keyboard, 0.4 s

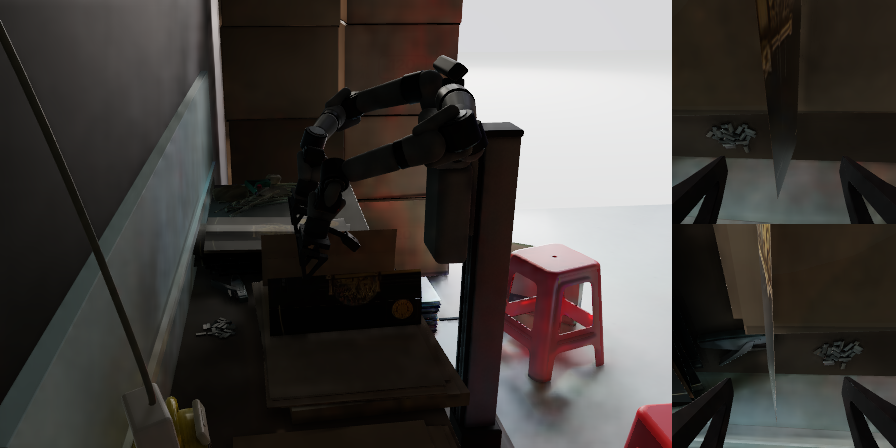R -106 643 1743, -26 96 -6, 17 -1 -98, 70. L -73 660 1498, -27 96 -2, 14 1 -99, 71. Camera 872, 0 34 94, 100 0 0

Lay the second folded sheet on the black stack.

R> d52 f1 w16 L> d56 f3 w6
